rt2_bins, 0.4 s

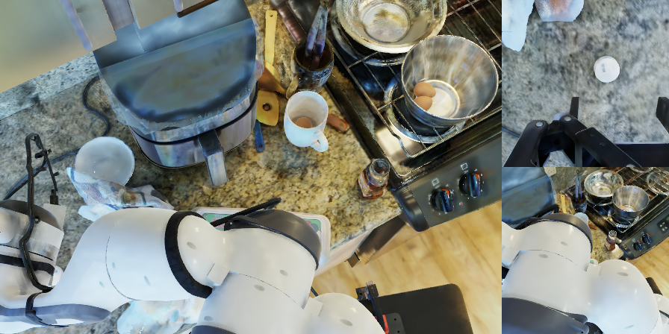R 358 542 111, 0 0 -100, -96 29 0, 75. Camera 78 173 1284, 32 -6 -95, -18 -98 0

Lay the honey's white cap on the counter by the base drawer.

0 128 128 128 128 128 128 34
